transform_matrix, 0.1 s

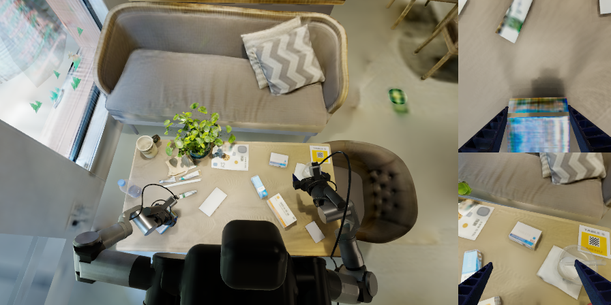R 436 -320 242, 77 21 -60, 28 -96 2, 103. L 257 341 27, 26 -23 -94, -66 -75 0, 75. Camera 69 32 1355, 38 1 -92, 3 -100 0
right matrix: 0.575 0.277 0.770 0.436 0.182 -0.961 0.210 -0.320 0.798 0.019 -0.603 0.242; gripper: 0.103
left matrix: 0.701 -0.662 0.265 0.257 -0.619 -0.750 -0.234 0.341 0.353 0.000 -0.935 0.027; gripper: 0.075

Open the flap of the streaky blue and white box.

left matrix: 0.671 -0.655 0.347 0.253 -0.581 -0.756 -0.303 0.344 0.461 0.002 -0.888 0.025; gripper: 0.072
